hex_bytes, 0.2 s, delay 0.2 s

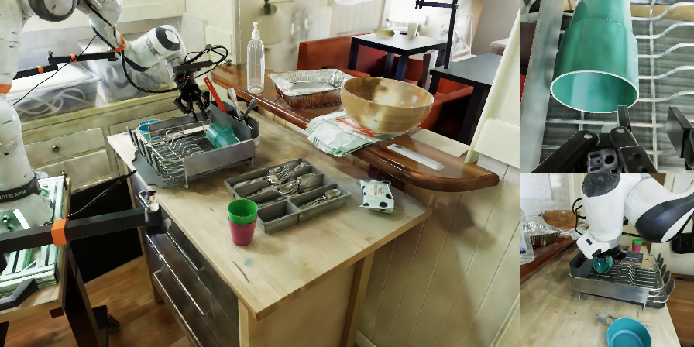R -209 538 1245, 38 76 -53, -81 0 -59, 31. Camera 684, 0 52 85, 100 -1 0

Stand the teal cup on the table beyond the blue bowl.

8077E290E7CB836839A51
